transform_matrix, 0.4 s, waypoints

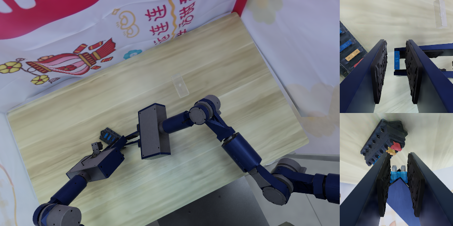R 451 162 85, 11 72 -68, -93 31 18, 16. L 462 184 97, 35 -60 -72, -16 -80 58, 18. Camera 372 51 868, 14 -8 -99, -43 -90 1
right matrix: -0.341 -0.933 0.115 0.451 -0.616 0.314 0.722 0.162 -0.710 0.175 -0.682 0.085; gripper: 0.016
left matrix: 0.922 -0.156 0.354 0.462 0.094 -0.797 -0.596 0.184 0.376 0.583 -0.720 0.097; gripper: 0.018

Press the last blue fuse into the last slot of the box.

right matrix: -0.339 -0.934 0.116 0.451 -0.616 0.313 0.722 0.161 -0.711 0.173 -0.682 0.085; gripper: 0.012
left gripper: 0.000
